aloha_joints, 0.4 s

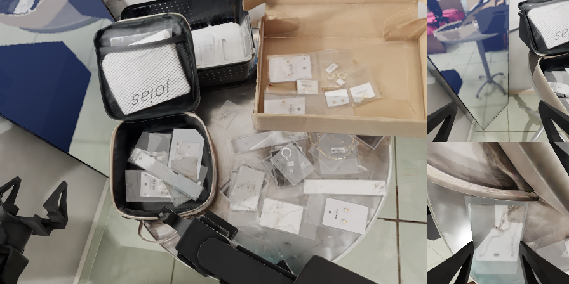R joints -62 28 106 -88 -66 -5 61, 379 -110 12, 0 0 -100, 91 -42 0, 56. L joints -4 -5 2 104 4 1 -32, 443 239 117, 93 3 -38, 3 -100 -1, 99. Camera 378 -206 750, 28 16 -95, 14 -98 -13
[-0.068, -0.087, 0.029, 1.817, 0.076, 0.014, -0.565, 0.99, -1.077, 0.487, 1.857, -1.531, -1.146, -0.083, 1.071, 0.56]

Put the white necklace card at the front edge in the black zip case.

[-0.068, -0.087, 0.029, 1.817, 0.076, 0.014, -0.565, 0.99, -1.190, 0.554, 1.806, -1.716, -1.214, -0.138, 1.211, 0.51]
